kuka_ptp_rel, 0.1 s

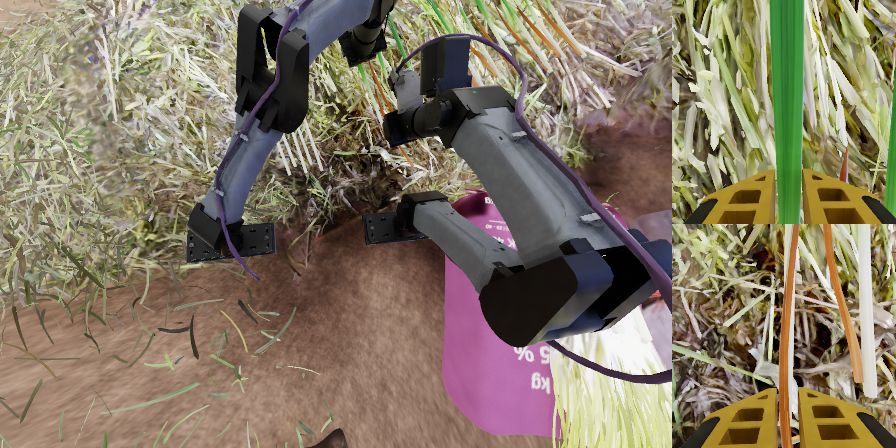R joints 3 50 32 -42 -5 -9, 222 -194 197, 50 11 -86, 23 -97 0, 7. L joints -43 149 142 -61 -15 -55, 458 -143 167, 44 -5 -89, 23 -96 16, 11. Camera -83 -2 655, 19 -7 -98, -10 -99 5

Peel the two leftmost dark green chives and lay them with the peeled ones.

R: PTP_REL {A1 -4.89, A2 0.78, A3 0.73, A4 0.45, A5 -1.09, A6 -1.32}
R: GRIP(1.9)
L: PTP_REL {A1 0.43, A2 -2.94, A3 -3.27, A4 0.44, A5 0.09, A6 0.46}
L: GRIP(7.2)
